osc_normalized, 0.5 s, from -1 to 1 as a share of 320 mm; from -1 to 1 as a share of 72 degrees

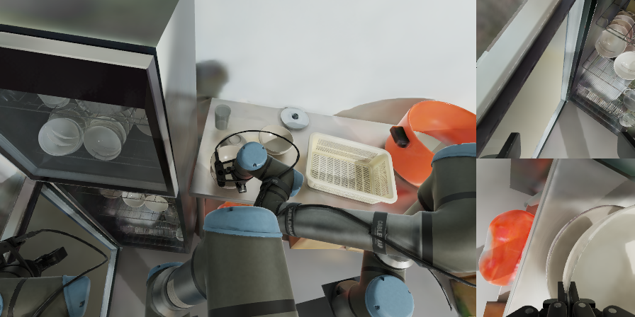R 484 21 120, 31 1 -95, 95 3 31, 4. L 288 619 173, 49 19 -85, 36 -93 0, 88. Camera 46 195 939, 53 -20 -82, -21 -97 10

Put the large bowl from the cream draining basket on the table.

[0.000, 0.000, -0.069, 0.000, 0.000, 0.000, 1.00, 0.000, 0.000, 0.000, 0.000, 0.000, 0.000, -1.00]
